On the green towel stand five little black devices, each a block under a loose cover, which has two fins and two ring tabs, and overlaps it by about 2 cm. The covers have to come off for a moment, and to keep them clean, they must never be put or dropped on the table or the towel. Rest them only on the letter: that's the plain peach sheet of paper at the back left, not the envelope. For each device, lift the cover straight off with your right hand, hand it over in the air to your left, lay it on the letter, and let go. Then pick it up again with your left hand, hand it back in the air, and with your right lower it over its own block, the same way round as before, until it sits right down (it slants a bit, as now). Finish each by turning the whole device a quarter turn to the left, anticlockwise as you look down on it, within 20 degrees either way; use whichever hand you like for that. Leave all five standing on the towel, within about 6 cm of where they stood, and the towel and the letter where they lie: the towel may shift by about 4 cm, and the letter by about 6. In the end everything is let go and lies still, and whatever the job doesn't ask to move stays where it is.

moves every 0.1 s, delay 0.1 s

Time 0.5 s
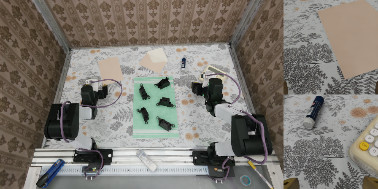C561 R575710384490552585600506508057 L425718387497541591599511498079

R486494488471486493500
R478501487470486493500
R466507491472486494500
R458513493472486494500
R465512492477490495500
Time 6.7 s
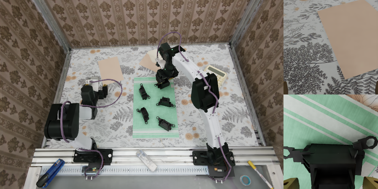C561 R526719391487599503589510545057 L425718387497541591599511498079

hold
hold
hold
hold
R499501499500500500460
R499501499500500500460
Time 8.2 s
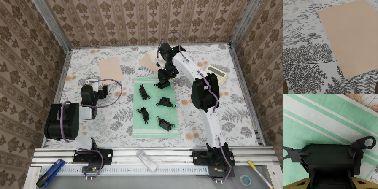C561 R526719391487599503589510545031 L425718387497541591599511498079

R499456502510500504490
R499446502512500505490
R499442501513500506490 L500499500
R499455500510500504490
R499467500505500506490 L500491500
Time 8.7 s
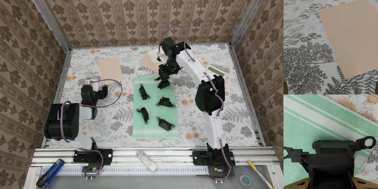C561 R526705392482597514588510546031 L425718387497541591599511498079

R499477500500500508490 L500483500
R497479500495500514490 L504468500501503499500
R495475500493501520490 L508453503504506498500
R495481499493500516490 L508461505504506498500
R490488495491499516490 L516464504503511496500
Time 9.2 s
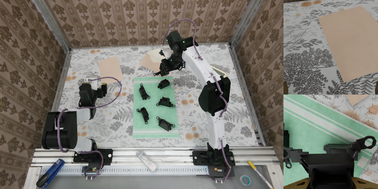C561 R526697393468594515587522544031 L426710387499540592599510497079

R484490493489498517490 L522469501502516495500
R484494494490498516490 L522469501502515495500
R483496496488499517490 L526459502506518494500
R480498495487500518490 L529456502507521494500
R480498496488500516490 L527460501506519494500
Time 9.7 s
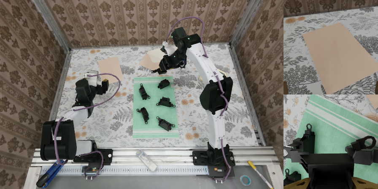C561 R522692392450586508580542542031 L432701387514537592598504483079

R474498494488500519490 L530459500507522494500
R469496494487499522490 L535460499508525493500
R465497494486499524490 L539466498509528492500
R463500496485499526490 L542471497511530491500
R462505497485500527490 L543478497511530491500
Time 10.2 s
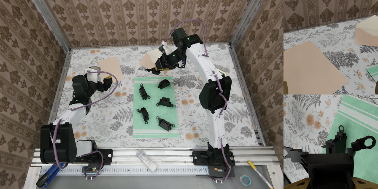C561 R514689389432573498568565534031 L443692387540530587591496459079

R461505499485500527490 L543480499512531490500
R461501500487500528490 L543478499514531490500
R459491501490499529490 L542475498515531489500
R458489499491499530490 L542472497516531489500
R458482498492498531490 L543471496517531489500
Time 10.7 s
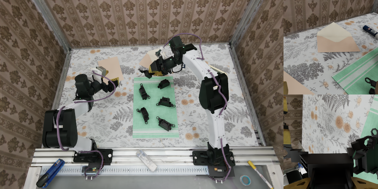C561 R503695388414550489548586515031 L456693387568518571573489433079

R462476499493499531490 L543472494516531489500
R466465501496499532490 L542474493516531489500
R473457502499499533490 L539476492515529490500
R477453503500498534490 L535478491514528490500
R483454501502498531490 L531480491512524492500
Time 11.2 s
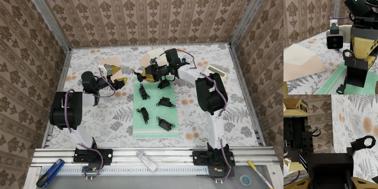C561 R493700386404524487525597495031 L469691388587502549549490413079

R487460498501497529490 L529483492511521493500
R490471495501496522490 L527486493509515495500
R492486493500496516490 L524490496506511497500
R494496492500496510490 L520492497504508498500
R495496493502497506490 L516495501503505499500
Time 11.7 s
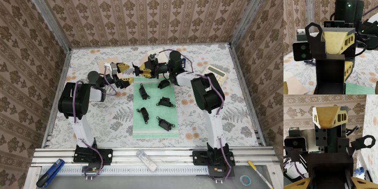C561 R490690388401498488499600493031 L481687386596489527527496404079

R494495496504498504490 L513498503501503500500
R494500497503499503490 L512501503
R494504498 L512502504
R494505499 L510502506
R494507500 L509503507
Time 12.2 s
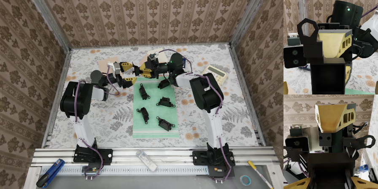C561 R490687387401494485495600495031 L485685385597488523523498403079

R496506502 L508504509
R498502503 L506505509
R500498504 L505505509
R500496503 L504505508
R500497503 L503505508
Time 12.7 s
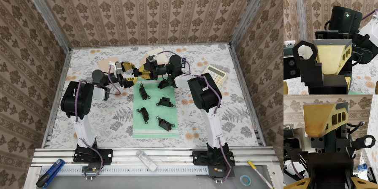C561 R489689386401494484495600495031 L487685385597488522522499402079

R500497503 L503505508
R500497503 L503505508
R500497503 L503504506
R500497503 L502502504
R500498502 L501501502
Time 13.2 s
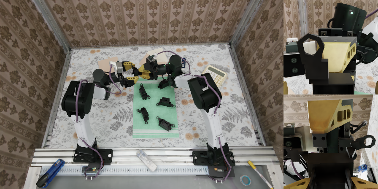C561 R489689386401494485495600495031 L487686387597489523523498403079

hold
hold
hold
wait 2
L500499500501500500460
L500499500500500500460
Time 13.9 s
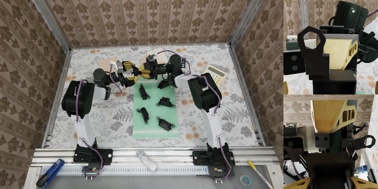C561 R489689387401494485495600495031 L487686387597489523523497403069

L500499499500500500460
L500499499500500499460
L499499500500500499470
L499500500500500499470
L499499500501500500470
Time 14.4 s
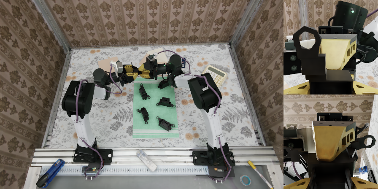C561 R489689387401494486494600495031 L488686387597489523523497403031

R500500499500499499540
R500499499500499499540
R500500499500499499539
R500500498499499499510
R500499498499499500505
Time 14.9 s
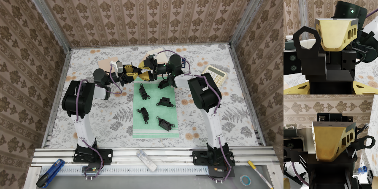C561 R489689387401494486495600496075 L488686387597489523523497403031

R500499498
hold
hold
L493499499
L487498498
L477498496499499502490
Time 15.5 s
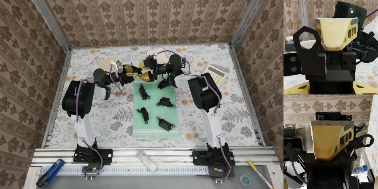C561 R489689387401494485495600495078 L487686387597489523523498403031

L469499494497499504490
L467500495492498510490
L470499496489497516490
L473500502486497520490
L474507508483497522490
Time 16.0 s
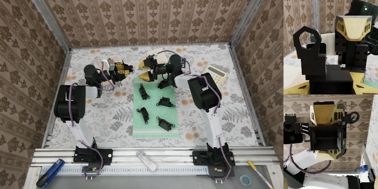C561 R489689387401494485495600495078 L475684390595498531531498405031

L471515514479496524490
L467521513476494526490
L463518512475493528490
L461516511475492529490
L460523510473492529490
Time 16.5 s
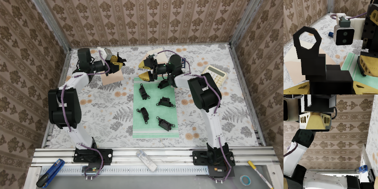C561 R489689387401494485494600495078 L466681401589523538540496409031

L461535507470492529490
L464547500469492527490
L469551494469493525490
L475551492472494523490
L478548494475494523490
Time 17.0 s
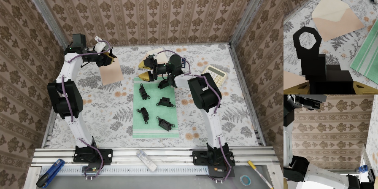C561 R489689387401494485494600495078 L452688412569560540555493417030

L482549492477494522490
L484548492478493522490
L490549490478494522490
L493547489478493522490
L495545487479491522490
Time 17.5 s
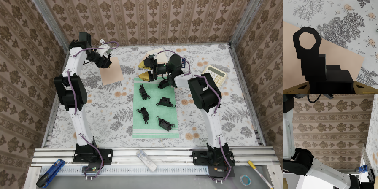C561 R489689387401494485494600495078 L444704415544585531565494424030

L495542485479490521490
L496531484483492516490
L496527484484492514490
L495524483485492513490
L497521485486493512490
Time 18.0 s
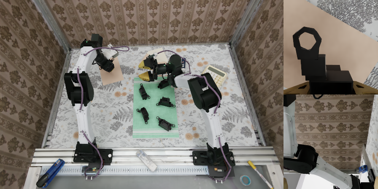C561 R489689387401494485494600495078 L442716415520596521572500430030

L499521484487495508490
L500519483489497505490
L499518482490498503490
L500515484491498501490
L501518483491498501490
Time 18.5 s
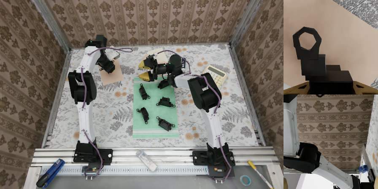C561 R489689387401494485494600495078 L441720416510598517574504433030

L502521483491499500490
L503522483491499500490
L503520484492499500490
L504517487493499499490
L504516487493500499490
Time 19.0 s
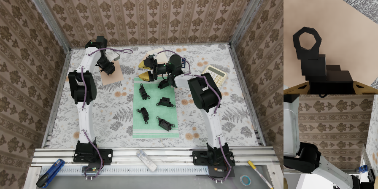C561 R489689387401494485494600495078 L441722414509598515575503434030

L504514487493500499490
L504514487493500499490
L504514487493500499490
L504514487493500499490
L504513488493500499490
L504509490495500499490
L503505493496500499490
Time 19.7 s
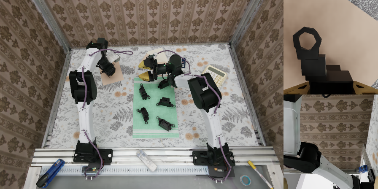C561 R489689387401494485494600495078 L441725413509599513575502434030

L502500494
L501498496
L501498497
L501498498
L501498499
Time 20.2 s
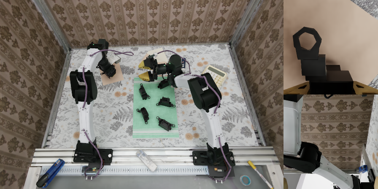C561 R489689387401494485495600495078 L442726411509599509575499434030

L500498500
L500498501
L500498502
L500498502
L500498502
L500498502
L500498502
L500498502
L500498502
L499498502
L500498502
hold
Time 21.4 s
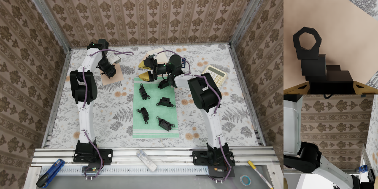C561 R489689387401494485495600495078 L442726411510599509575499434030

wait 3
L498502499500499500490
L497503500501498499490
L497503500
L497503499
L499502500
